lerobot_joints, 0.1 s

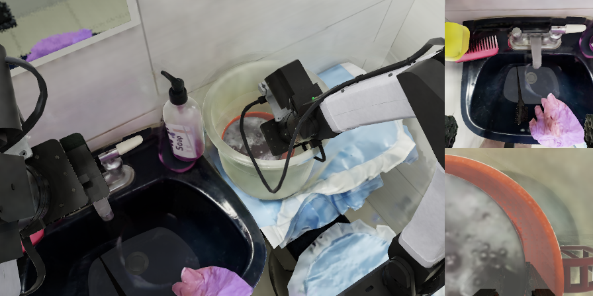R joints 2 101 41 -6 4 6, 348 -234 94, 42 -7 -90, -9 -99 3, 15. L joints -17 78 100 -85 -8 -14, 275 175 421, 46 1 -89, -1 -100 -2, 94. Camera 26 97 825, 42 -26 -87, -52 -85 0
{"right_j1.pos": 1.9, "right_j2.pos": 100.6, "right_j3.pos": 41.5, "right_j4.pos": -5.7, "right_j5.pos": 4.1, "right_j6.pos": 5.7, "right_grip.pos": 16, "left_j1.pos": -16.7, "left_j2.pos": 78.4, "left_j3.pos": 99.8, "left_j4.pos": -85.1, "left_j5.pos": -8.0, "left_j6.pos": -14.4, "left_grip.pos": 100}

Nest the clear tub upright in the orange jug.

{"right_j1.pos": 2.1, "right_j2.pos": 100.2, "right_j3.pos": 42.2, "right_j4.pos": -5.9, "right_j5.pos": 4.8, "right_j6.pos": 6.3, "right_grip.pos": 21, "left_j1.pos": -16.7, "left_j2.pos": 78.4, "left_j3.pos": 99.8, "left_j4.pos": -85.1, "left_j5.pos": -8.0, "left_j6.pos": -14.4, "left_grip.pos": 100}
